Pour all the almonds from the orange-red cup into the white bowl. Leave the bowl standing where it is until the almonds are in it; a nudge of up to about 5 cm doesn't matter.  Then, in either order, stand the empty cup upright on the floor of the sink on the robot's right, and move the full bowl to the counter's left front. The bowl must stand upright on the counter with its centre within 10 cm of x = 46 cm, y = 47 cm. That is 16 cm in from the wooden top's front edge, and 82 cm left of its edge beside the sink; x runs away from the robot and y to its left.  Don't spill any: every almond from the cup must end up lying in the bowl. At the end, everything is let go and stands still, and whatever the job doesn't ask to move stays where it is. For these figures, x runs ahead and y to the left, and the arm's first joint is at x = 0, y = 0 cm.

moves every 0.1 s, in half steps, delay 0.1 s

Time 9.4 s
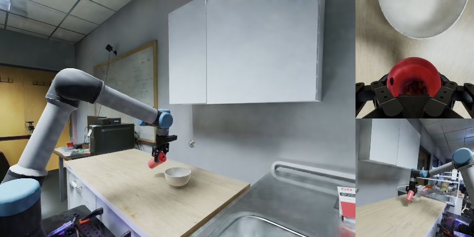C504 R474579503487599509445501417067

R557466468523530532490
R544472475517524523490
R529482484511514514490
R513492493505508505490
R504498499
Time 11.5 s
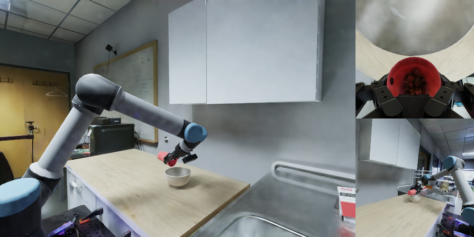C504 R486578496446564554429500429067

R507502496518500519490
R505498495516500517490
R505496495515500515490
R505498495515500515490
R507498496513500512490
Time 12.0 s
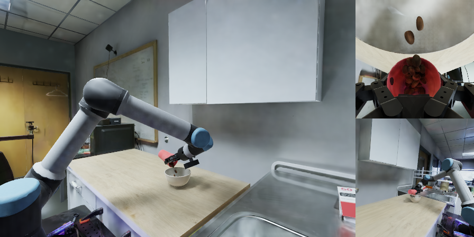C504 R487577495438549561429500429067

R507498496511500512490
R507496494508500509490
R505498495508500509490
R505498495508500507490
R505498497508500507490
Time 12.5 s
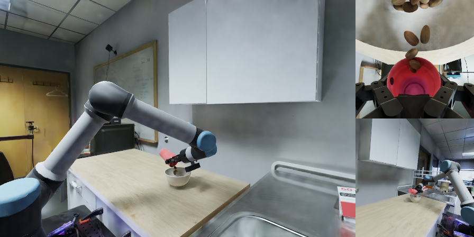C504 R488576494435540565430500429067

R505498497505500505490
R505498497505500505490
R505500497505500505490
R505498497506500507490
R505498497506500507490
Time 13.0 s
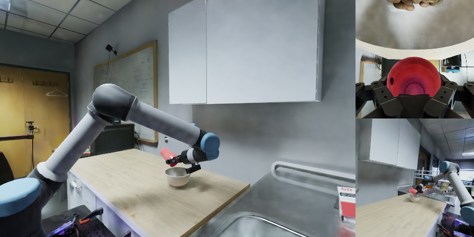C504 R489576493433534566430500429067

R504500497505500505490
R504500497505500503490
R504500497505500505490
R505498497505500505490
R505500497505502505490
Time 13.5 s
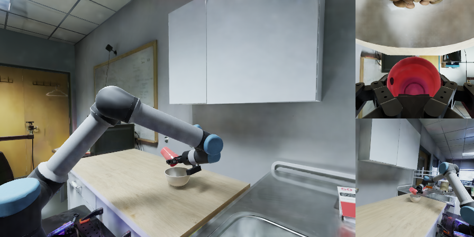C504 R489575493432528567430500429067

R504500497503502504490
hold
hold
hold
hold
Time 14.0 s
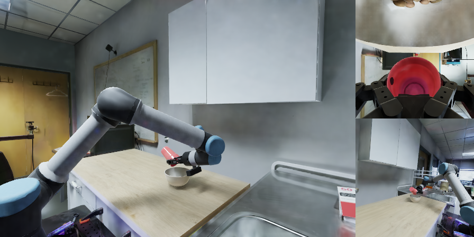C504 R490575492432526568429500429067

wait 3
R508484488490502490490
R516470476477502480490
R520456467468504472490
R520454467467504470490
R519452465467506470490
R519452465467506470490
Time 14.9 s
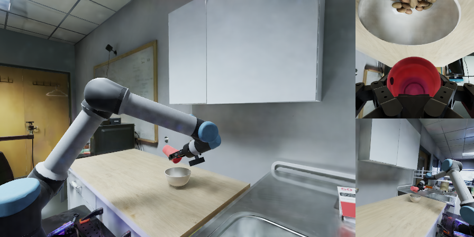C504 R493568487440549563427499431067

R519454465467506470490
R518454468467506470490
R518452468467504470490
R516452468467504470490
R518452468467504470490
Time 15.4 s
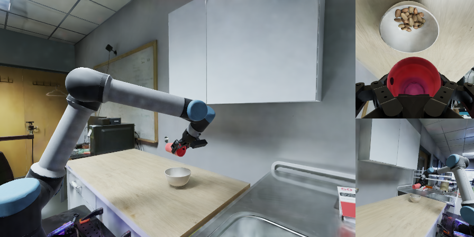C504 R499559479456575549424499435067

R518450470469506470490
R511466483479504480490
R501480496492500489490
R496494503
R496494503
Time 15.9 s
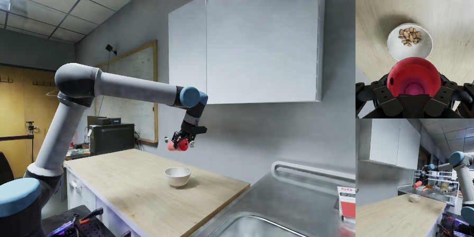C504 R502552474470588536422499437067

R498494502
R498494502
R498496502
hold
hold
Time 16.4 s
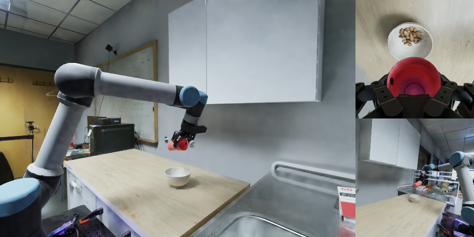C504 R501552474470588537423500437067

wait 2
R505504495498500498490
R524520477493502495490
R551540449483502489490
R581562418474504483490
R604578391465504477490
R623586364457508472490
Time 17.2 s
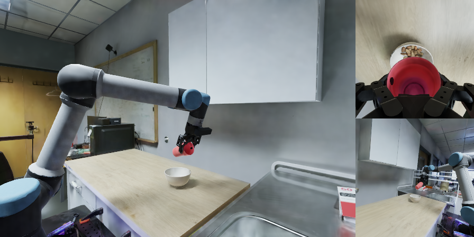C504 R511558465478594526422499437067

R635588341451510469490
R641582322446514468490
R640574308444516469490
R631560297442520467490
R618546294442522469490
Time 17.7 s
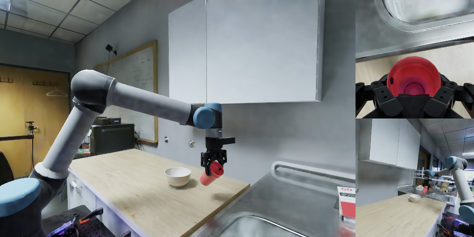C504 R541574428504599488416497445067

R601532297442524469490
R583520309445524473490
R562510328450524476490
R544502350457522480490
R529500375466518483490
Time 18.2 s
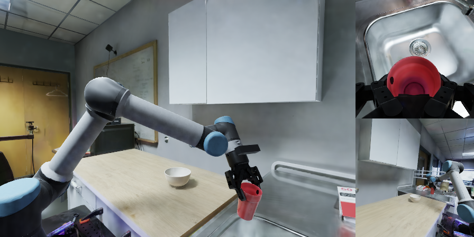C504 R561578386520582446407498462067

R517500407473514487490
R508504441484510493490
R502506471491506498490
R500508488
R501508494
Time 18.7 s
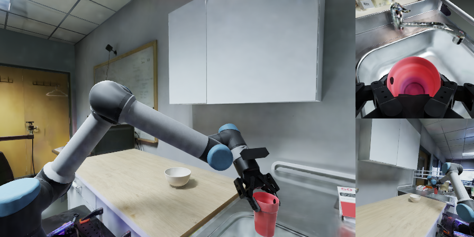C504 R565576371521571433404500471067

R499510496
R499510496
R499510496
R500506498
R500504498
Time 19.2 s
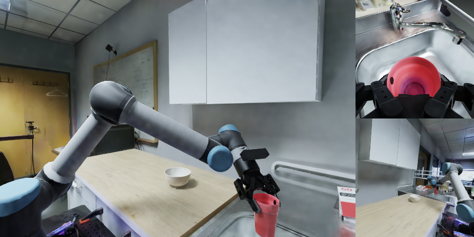C504 R564577371521570432404500471067

hold
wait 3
R508528498
R520598496
R531684493500498502490
R527740490
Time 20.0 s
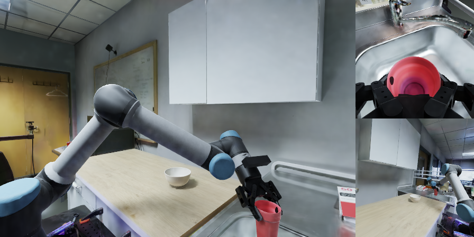C504 R567587370521571432404500471067

R512736491
R500672492
R497582496
R498522498
hold
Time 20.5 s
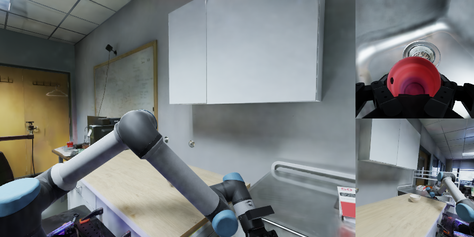C504 R569625369521571432405499470067

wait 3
R500500500
R500502500
R500504500
R500506500
R500506500
R500508500
R500508500
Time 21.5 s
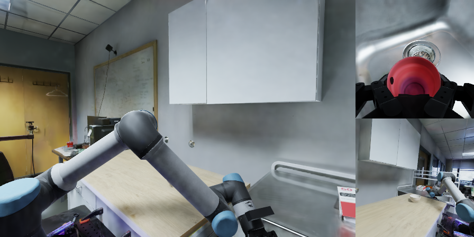C504 R569626369521571432405499470067

R500510500
R500506500
R500506500
R500500500
hold
R500498500
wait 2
R500498500500500500518
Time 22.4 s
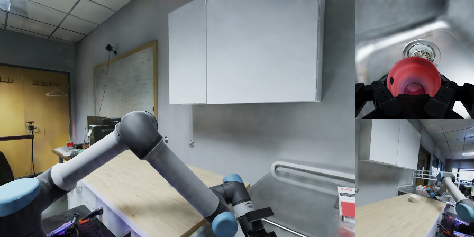C504 R568627369521571432405499470067

R500498500500500500518
R497486507500500500518
R495474515500500500513
R490444531
R488424541
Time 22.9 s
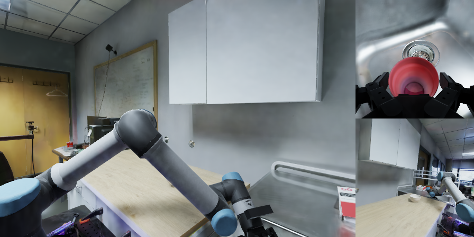C504 R568624370520571433405499470085

R485402554511492502500
R484396562523486503500
R482392571534480505500
R481392575536478507500
R486430550524484505500
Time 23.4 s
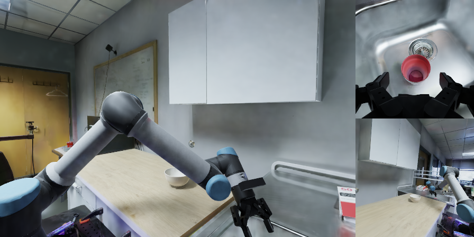C504 R564603382523580445407501462084

R493466524511492502500
hold
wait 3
R488494529504498499500
R449478607518490498500
R388458707535478499500
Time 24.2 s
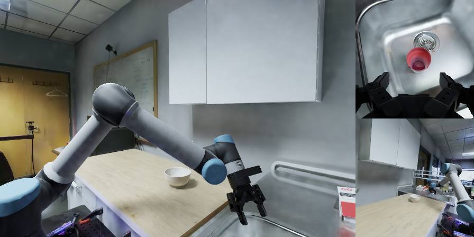C504 R562596390525585454410504457084

R315440790551468502500
R359456705535476503500
R319456709540474506500
R276456712543472511500
R296462687539476510500
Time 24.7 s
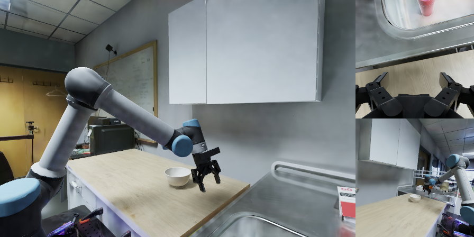C504 R528587438529595487419517444084

R304466649533478512500
R318474616529482510500
R311472613529480512500
R413486551513492505500
R478498513
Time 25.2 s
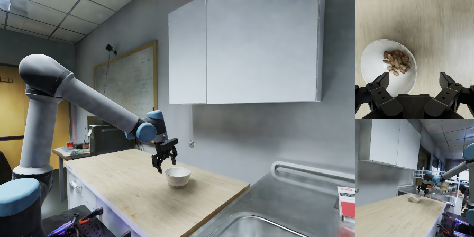C504 R484580469520597516427526437084

hold
hold
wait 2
R508532509
R522594516
R524622519
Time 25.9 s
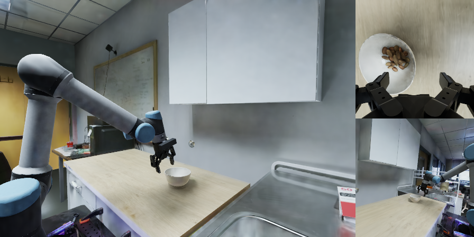C504 R484583471520597517427526437084

R513584512
R503528504
hold
hold
hold
R500502498500500502460
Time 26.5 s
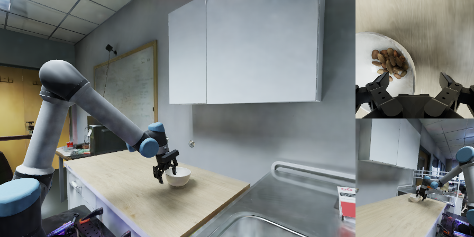C504 R486595473520597517427526437084

R500502500500500502460
R500502500500500502460
R500500500500500500460
R500498500500500500460
R500498500500500500460
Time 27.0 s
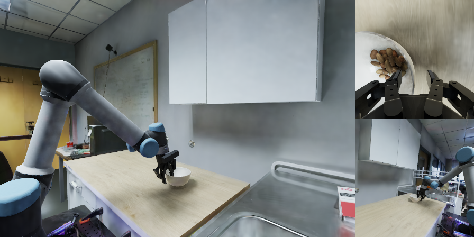C504 R486596473519597517427525437036

R502496500500500500471
R502498500500500500485
R500498500500500500494
R500498500500500500494
R500486500500500500494
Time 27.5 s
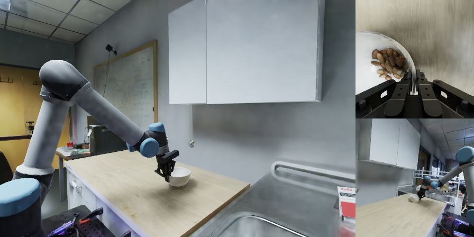C504 R486595473519597517427525437006

R500476500
R500442500
R502414500
R502430502
R502466502
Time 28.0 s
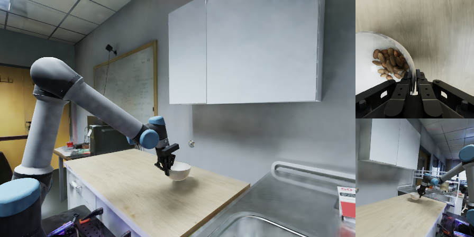C504 R486585473519597517427525437006

hold
hold
R489500515502496498494
R455504550502486498494
R404510600500472500494
R348516642500460500494
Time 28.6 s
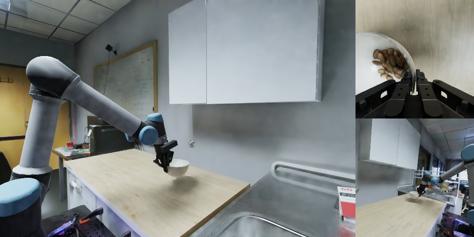C504 R482584478519597518430526433006

R296522667500450500494
R251526670500442500494
R327518610500460500494
R307522593500458500494
R277524585500454500494
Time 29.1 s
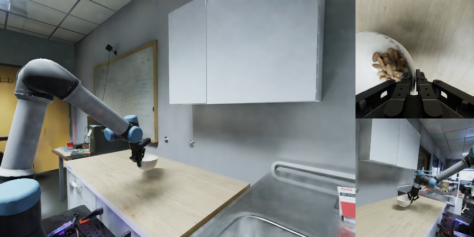C504 R440587509511596524458526413006

R297522575498458500494
R304520551498460500494
R299520536498460500494
R246524534500450500494
R298520513500462500494
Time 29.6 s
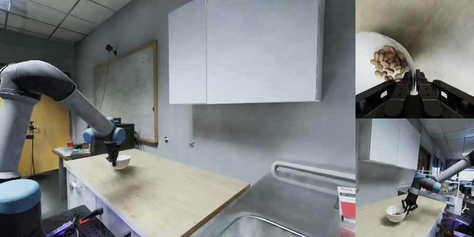C504 R392591523503597526489526404006

R372514502500476500494
R440510498498490500494
R485506499
R498506498
hold
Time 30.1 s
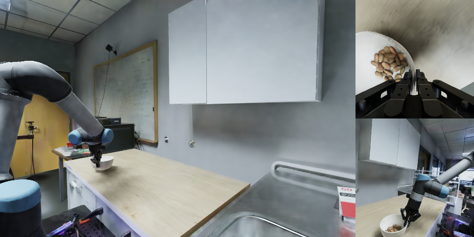C504 R371593524499597526502526403006

R498504500
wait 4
R500502500
R500504500
R500506500
R500506498
R500504498
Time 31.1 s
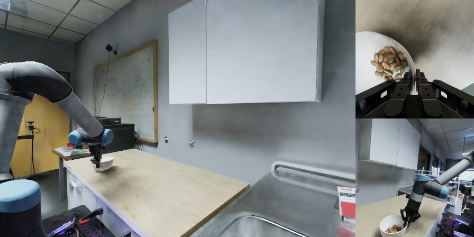C504 R371594524499597525502525403006

R500504498
R500506498
R500508498
R500508500
R500506500
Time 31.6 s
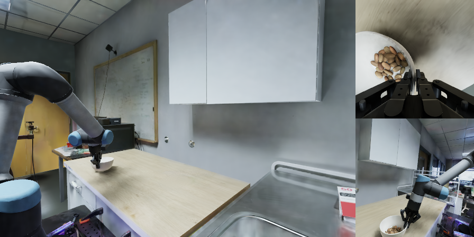C504 R371595524499597525502525403006

R500506500
R500506498
R500508498
R500500500
hold
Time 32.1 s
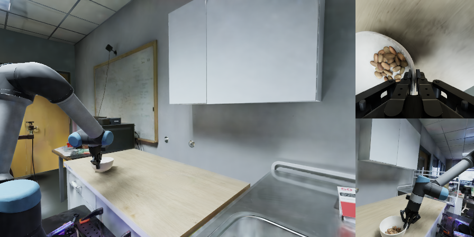C504 R371596524499597526502526403006

hold
hold
hold
R500502498500500500540
R500500498500500500540
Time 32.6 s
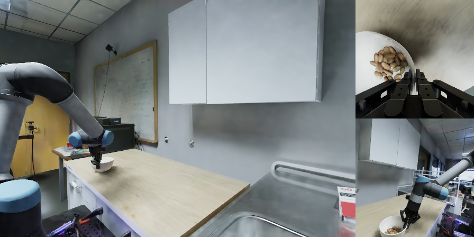C504 R371595525499597526502526403006

R499490496500500500540
R501476494500500500540
R501442485502500500540
R502414479502500500540
R501396477502500500532
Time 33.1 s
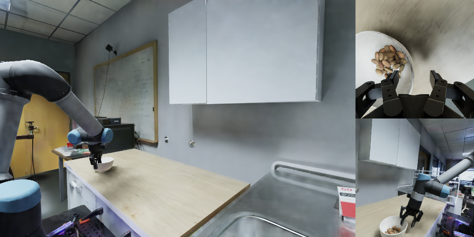C504 R370590522499597525503525403059

R503398477500500500520
R503434487502500500508
R505468495
R503494504
R503496504
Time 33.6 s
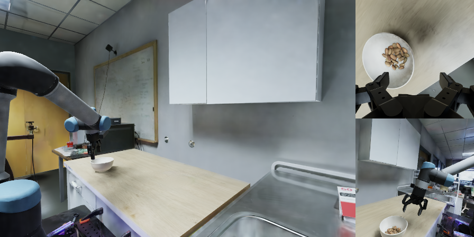C504 R370576519499597526503526403085

R502496502
R502498502
hold
hold
hold
hold
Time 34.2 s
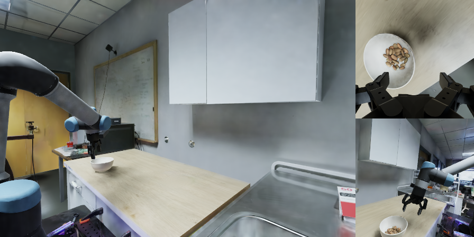C504 R371575519499597526503526403085

hold
hold
hold
hold
hold
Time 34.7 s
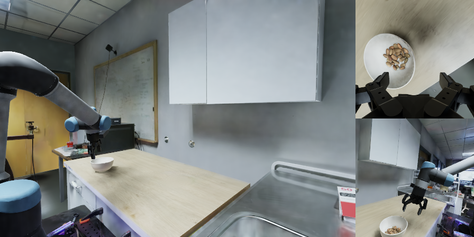C504 R371575519499597526503526403085

hold
hold
hold
hold
hold
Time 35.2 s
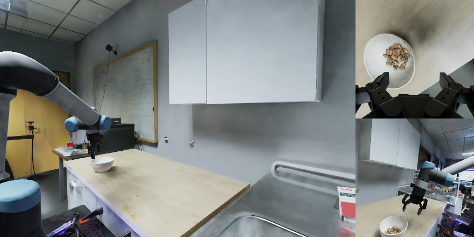C504 R371575519499597526503526403085

done
